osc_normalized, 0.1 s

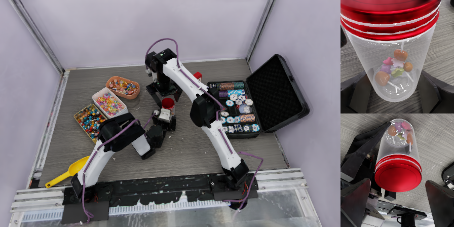R 357 -56 128, 3 3 -100, 47 -88 -1, 82. L 356 -52 25, 93 -36 -3, -36 -93 -2, 64. Camera -194 -40 894, 54 -2 -84, -7 -100 -2

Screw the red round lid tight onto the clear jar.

[-0.001, 0.000, 0.002, -0.002, 0.000, -0.003, -0.80, 0.000, 0.000, 0.000, 0.000, 0.000, 0.000, -0.18]
